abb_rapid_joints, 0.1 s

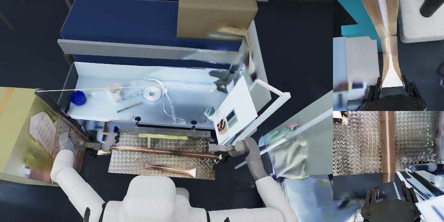R joints 36 78 -49 -98 6 14 72, 360 -354 29, 4 25 -97, 100 -1 4, 50. L joints -63 53 124 -32 -47 -42 -58, 367 467 -140, 0 -46 -89, -100 1 0, 48. Camera 36 -34 1229, 46 3 -89, 7 -100 1
T_ROB_R: MoveAbsJ [36.0,77.5,-49.5,-97.7,5.7,13.8,71.5], vmax, fine, tool0;
T_ROB_R: g_MoveTo 50.1;
T_ROB_L: MoveAbsJ [-62.6,52.7,123.6,-32.1,-46.9,-41.8,-58.4], vmax, fine, tool0;
T_ROB_L: g_MoveTo 47.6;

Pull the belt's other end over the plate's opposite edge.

T_ROB_R: MoveAbsJ [39.2,78.1,-53.4,-97.7,6.8,13.6,70.6], vmax, fine, tool0;
T_ROB_R: g_MoveTo 50.7;
T_ROB_L: MoveAbsJ [-62.3,52.1,123.6,-32.4,-47.2,-41.2,-58.3], vmax, fine, tool0;
T_ROB_L: g_MoveTo 35.9;
